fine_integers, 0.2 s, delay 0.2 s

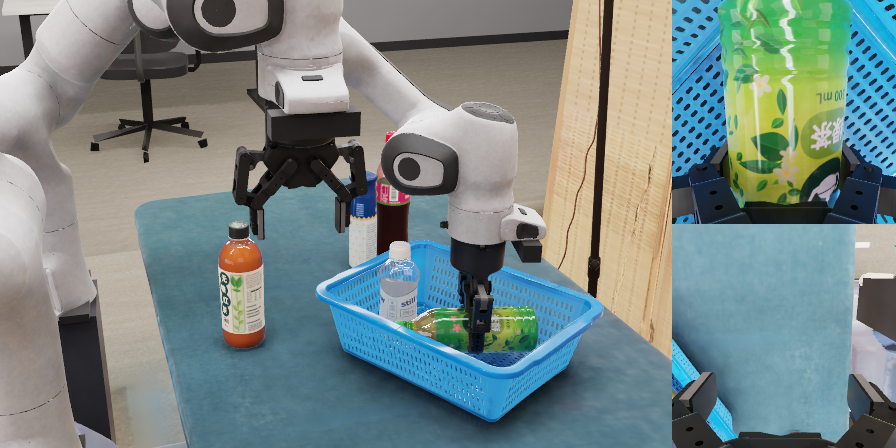R 328 -249 302, -1 2 -100, -100 -1 1, 85. L 605 -113 56, -1 0 -100, -21 -98 0, 60. Camera 153 -1136 684, 22 90 -38, 97 -24 0
32841,-24950,30242,-22256,22139,329,8491,60487,-11272,5584,31208,-3320,-111,6024

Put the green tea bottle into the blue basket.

32842,-24949,30243,-22256,22139,329,8492,60665,-11457,4473,31218,-3306,-3,2062
